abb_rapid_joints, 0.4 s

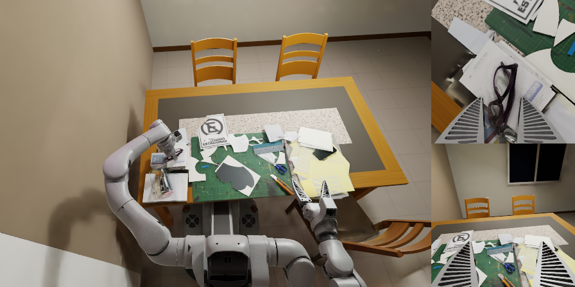R joints -134 -9 137 -168 142 -68 -7, 273 -342 425, 95 -3 -32, -3 -100 -1, 119. L joints -16 49 112 -88 -70 67 -19, 585 297 82, 18 1 -98, -71 -69 -13, 65. Camera -114 38 1359, 52 0 -85, 0 -100 0
T_ROB_R: MoveAbsJ [-134.1,-9.4,136.7,-167.8,141.6,-67.9,-7.4], vmax, fine, tool0;
T_ROB_R: g_MoveTo 118.5;
T_ROB_L: MoveAbsJ [-16.4,49.2,112.2,-87.8,-69.8,66.9,-19.5], vmax, fine, tool0;
T_ROB_L: g_MoveTo 64.9;

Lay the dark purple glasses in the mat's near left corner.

T_ROB_L: MoveAbsJ [-16.4,49.2,112.4,-87.9,-70.1,66.6,-19.5], vmax, fine, tool0;
T_ROB_L: g_MoveTo 65.2;
